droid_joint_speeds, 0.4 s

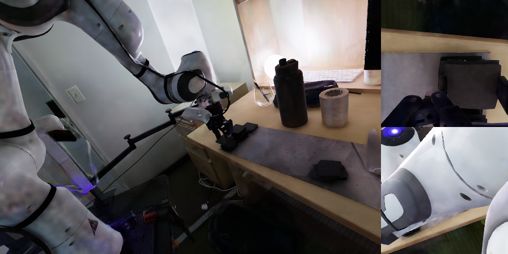R joints 15 26 13 -127 -11 152 9, 480 264 53, -1 0 -100, -44 90 0, 54. Camera 387 -373 457, -1 91 -42, 91 -17 -38

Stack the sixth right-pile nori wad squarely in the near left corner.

[0.00, 0.04, -0.01, 0.01, -0.02, 0.03, 0.01, 0.84]
